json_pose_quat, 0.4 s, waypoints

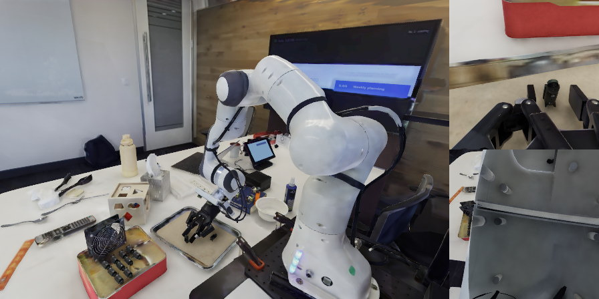R 441 73 26, -1 85 -53, 100 0 -1, 41. Camera -131 487 664, 65 -68 -35, -70 -71 6
{"arm": {"position": [0.441, 0.073, 0.026], "rotation": [0.347, -0.619, -0.616, -0.341], "gripper": 0.041}}

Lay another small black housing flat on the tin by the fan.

{"arm": {"position": [0.441, 0.070, 0.025], "rotation": [0.345, -0.616, -0.620, -0.342], "gripper": 0.042}}
